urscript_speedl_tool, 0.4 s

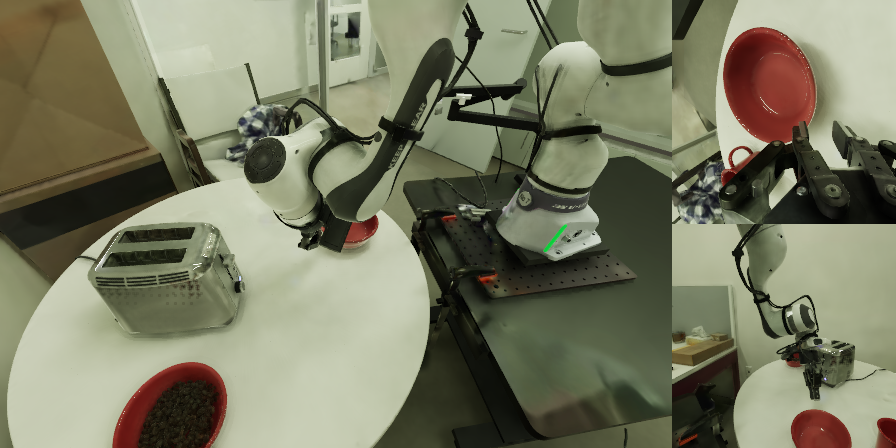R -31 495 525, 21 86 47, -37 52 -77, 31. Camera 584, 0 66 75, 100 0 0

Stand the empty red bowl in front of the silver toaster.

speedl(in_tool([-0.001, 0.006, -0.003, 0.01, -0.01, -0.02]), a=5)
rq_move(163)
